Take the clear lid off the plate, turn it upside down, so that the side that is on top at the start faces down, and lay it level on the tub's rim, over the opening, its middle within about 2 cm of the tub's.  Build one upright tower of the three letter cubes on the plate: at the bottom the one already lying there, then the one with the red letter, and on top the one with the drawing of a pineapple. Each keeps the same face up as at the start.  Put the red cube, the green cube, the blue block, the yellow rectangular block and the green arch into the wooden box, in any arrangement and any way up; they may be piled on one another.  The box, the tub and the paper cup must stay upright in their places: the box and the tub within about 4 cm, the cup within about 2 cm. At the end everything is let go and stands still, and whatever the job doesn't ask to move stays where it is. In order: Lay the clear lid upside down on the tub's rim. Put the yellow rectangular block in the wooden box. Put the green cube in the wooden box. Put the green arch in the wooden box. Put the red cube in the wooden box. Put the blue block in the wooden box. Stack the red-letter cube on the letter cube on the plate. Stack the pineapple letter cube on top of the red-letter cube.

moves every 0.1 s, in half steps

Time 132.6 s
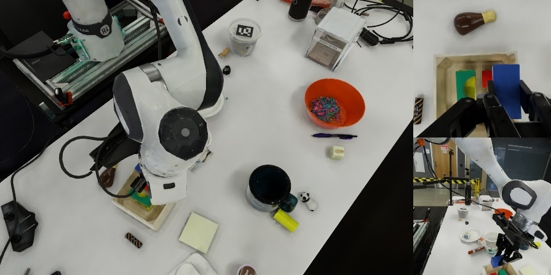C562 R462667314466592520552501586030e443543395

R509588476
R510578475501496496490
R511566476499496494490
R511558476499496494490
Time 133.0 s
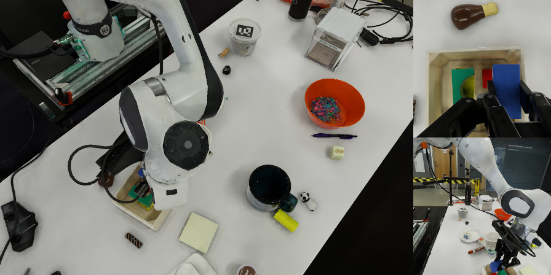C562 R462674314466592520551501586030e445546392

R510548477499496494490
R509542479499496494490
R509538479499496494490
R509536479499496494490
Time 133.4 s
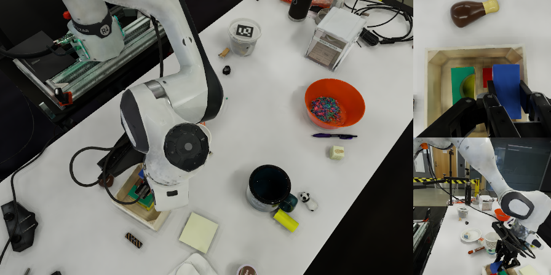C562 R462675314466592520551501586030e445547392

R508536481499496494514
R508536481501496496510
R505532484500498497510
R503524487
